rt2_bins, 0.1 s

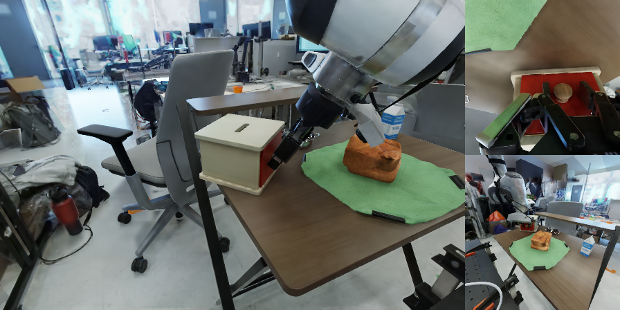R 625 219 54, 36 34 -87, -65 76 3, 45. Camera 265 454 281, 84 -31 -46, -36 -93 -2

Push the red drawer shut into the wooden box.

0 128 128 128 128 128 128 127
